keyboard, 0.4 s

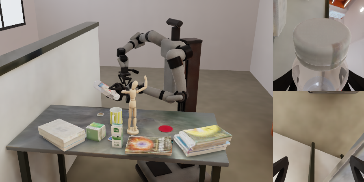R -89 684 2026, 1 100 -3, 35 -3 -93, 89. L -171 619 1663, -78 -15 -61, 28 -95 -12, 56. Camera 819, 0 34 94, 100 0 0

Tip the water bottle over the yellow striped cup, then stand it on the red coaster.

L> d5 r2 s15 i11 q2 j7 x41
